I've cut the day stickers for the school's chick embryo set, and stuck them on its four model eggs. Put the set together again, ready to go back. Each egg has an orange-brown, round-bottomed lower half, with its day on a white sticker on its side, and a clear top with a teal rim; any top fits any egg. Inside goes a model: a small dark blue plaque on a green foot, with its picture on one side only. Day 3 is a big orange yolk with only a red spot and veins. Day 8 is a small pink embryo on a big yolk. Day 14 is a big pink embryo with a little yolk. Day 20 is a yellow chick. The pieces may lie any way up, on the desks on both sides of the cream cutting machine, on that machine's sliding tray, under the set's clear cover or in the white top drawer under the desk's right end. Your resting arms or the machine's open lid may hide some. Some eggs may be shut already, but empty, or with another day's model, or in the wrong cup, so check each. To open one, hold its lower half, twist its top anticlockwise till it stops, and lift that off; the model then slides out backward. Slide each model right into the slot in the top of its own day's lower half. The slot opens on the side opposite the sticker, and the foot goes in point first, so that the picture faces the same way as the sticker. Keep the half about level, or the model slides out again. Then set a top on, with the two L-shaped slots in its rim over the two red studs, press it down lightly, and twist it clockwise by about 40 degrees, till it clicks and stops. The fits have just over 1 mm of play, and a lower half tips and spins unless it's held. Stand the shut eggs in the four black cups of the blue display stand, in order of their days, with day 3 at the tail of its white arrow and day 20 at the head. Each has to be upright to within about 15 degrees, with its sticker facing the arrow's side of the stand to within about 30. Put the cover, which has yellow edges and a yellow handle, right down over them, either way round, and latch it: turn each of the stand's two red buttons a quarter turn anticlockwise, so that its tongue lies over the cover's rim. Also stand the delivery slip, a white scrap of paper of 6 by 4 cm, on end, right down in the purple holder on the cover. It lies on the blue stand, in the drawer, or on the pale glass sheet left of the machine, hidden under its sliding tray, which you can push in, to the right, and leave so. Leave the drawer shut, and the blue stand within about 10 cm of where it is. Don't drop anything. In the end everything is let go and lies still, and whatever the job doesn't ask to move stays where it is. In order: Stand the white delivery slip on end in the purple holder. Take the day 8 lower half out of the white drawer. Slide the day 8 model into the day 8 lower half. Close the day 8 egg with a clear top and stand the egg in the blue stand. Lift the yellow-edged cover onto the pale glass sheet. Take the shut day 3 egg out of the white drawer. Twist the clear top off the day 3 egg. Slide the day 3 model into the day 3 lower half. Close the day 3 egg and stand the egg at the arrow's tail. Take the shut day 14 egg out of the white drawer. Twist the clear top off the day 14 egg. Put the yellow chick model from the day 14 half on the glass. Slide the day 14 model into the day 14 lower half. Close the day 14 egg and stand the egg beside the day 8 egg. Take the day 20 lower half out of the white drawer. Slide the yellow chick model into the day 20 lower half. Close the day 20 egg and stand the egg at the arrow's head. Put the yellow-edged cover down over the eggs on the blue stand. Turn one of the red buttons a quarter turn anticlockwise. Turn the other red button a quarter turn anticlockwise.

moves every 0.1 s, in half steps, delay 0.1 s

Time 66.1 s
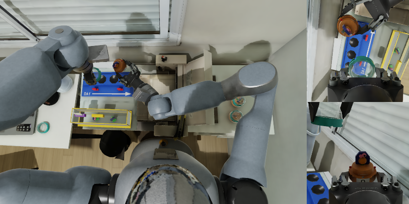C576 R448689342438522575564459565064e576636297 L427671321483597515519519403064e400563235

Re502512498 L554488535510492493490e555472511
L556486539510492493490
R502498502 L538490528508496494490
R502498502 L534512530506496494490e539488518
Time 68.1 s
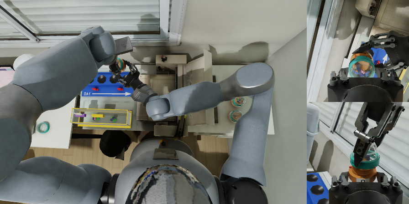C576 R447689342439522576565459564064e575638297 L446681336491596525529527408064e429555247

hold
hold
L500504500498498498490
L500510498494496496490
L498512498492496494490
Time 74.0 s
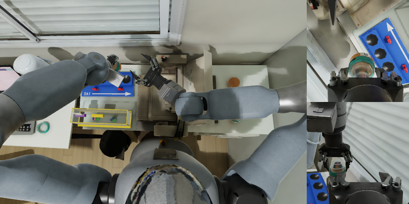C576 R472664333434527570559461571079e608618278 L439692339494589545443534425064e414560249

R528456496500496500500 L478512505498504504490
R537452492 L474514506498508506490
R550434497500498500500 L468516506496510506490
R530456494 L476510505498506504490
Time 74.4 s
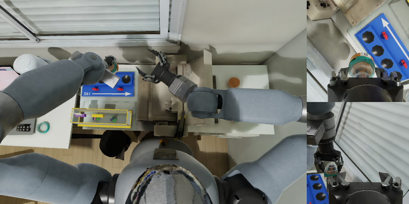C576 R479655332432528568557462573079e617614267 L435694340495590543438531428064e413561250

R534458494500498500500 L478508505500506504490
R545460487498496500500 L476512505498508506490
R557446491500498500500 L468516504496508506490
R535464492 L476510505498506504490
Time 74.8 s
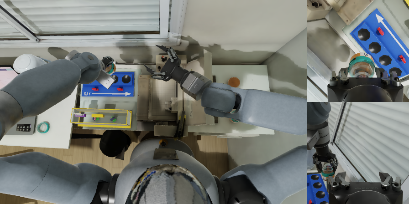C576 R488647331431530566556463574079e625613254 L432697340494591542432527432064e412562251

R539468490500498500500 L478510505498504504490
R551472483496496500500 L476512505498508506490
R567462488 L470514506498510506490e488510507
R543472493 L478510503498504504490e488508505
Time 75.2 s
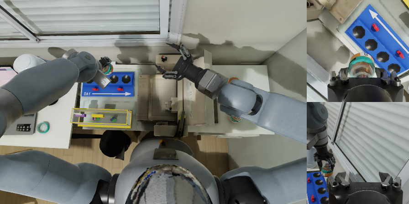C576 R498641329430531564554465576079e631616241 L428699341494591541427524436064e412563252

R545480489500500500500 L478510503498504504490
R555486479 L476512505498508506490
R569480480500500502500 L470514504498508506490
R543486487 L478510503
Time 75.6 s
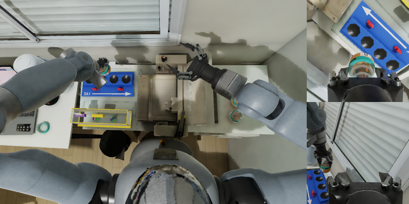C576 R509638326430532564554465577079e636623228 L424701342494591540423521440064e410565254

R545492487498500500500 L480508505498504504490
R557500479 L478510505496506506490
R573496480500502502500 L472514504496508506490
R547496487 L480510505498504504490
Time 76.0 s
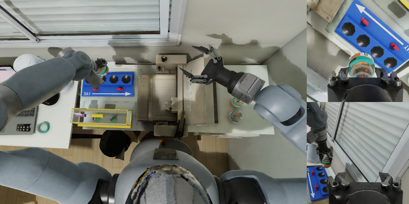C576 R520638322430533563554467578079e638631215 L421703342493592538419517444064e410566255

R545502487498502502500 L480508503500504504490
R553512477 L478510503498506506490
R570514476498504502500 L474514502496506506490
R545510485 L482510505e490510507
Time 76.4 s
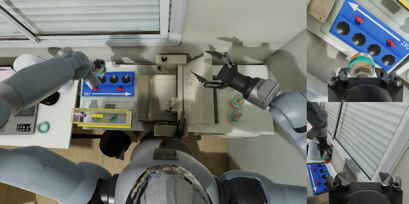C576 R531639318430534563555469578079e637640203 L418705342492593537416514447064e410567257

R541516484 L482508505500504504490e490510505
R548526475498502502500 L482510505498508504490
R562530474496506502500 L478514503496508506490
R539520482 L480510503
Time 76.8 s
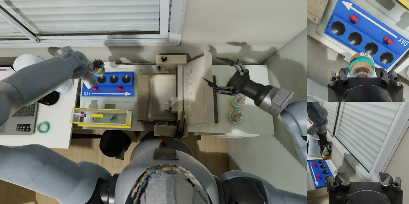C576 R541644314431534564557470577079e634647191 L415707343492593536413511452064e408568258

R535522482500502502500 L484510503498504504490
R544534475498502502500e472510434 L484514503498506504490
R556544471496506504500e465510424 L480518503498506506490
R537530482 L486512501498504504490
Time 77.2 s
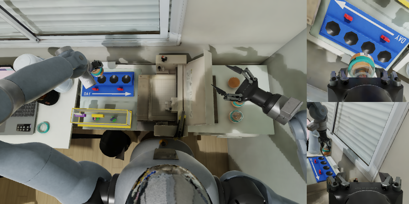C576 R549650309432534565559472576079e629652179 L412710343491593535411508455064e408569260

R533530482498504502500 L488512501498504504490
R538540474498504502500 L486514503498506506490
R548550471496508504500 L484520501496508506490
R531534480498504502500 L488512501498504504490
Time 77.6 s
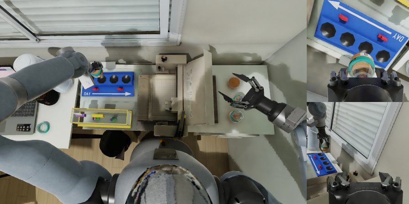C576 R557657304434534567562474574079e622654168 L411713343491594534409505459064e409571262

R529534480498504502500 L490512501498504504490
R536544476498506504500 L490514503498506506490
R544554471496508504500 L490520501498506506490
R529538480496506502500 L492512502498504504490e495510510
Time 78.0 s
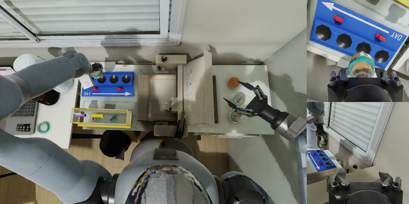C576 R564665300436534569565476572079e615655159 L410716343490594532407502463064e409572265

R527538482498506504500 L494512502498504504490
R532548476498506504500 L496514506498506504490
R540558470496508504500 L496518504498508504490
R525538481498506504500 L496510504
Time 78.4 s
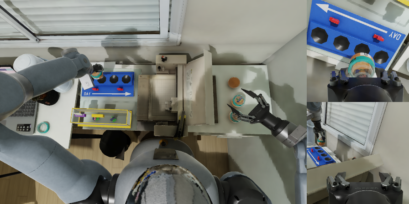C576 R571674295438534571569479570079e609655152 L409719343489594531405500467064e409574267

R525540481498506504500 L496510502
R530550476498508504500 L496514502
R538560470496510506500 L496518502
R523540479498506504500 L496512504
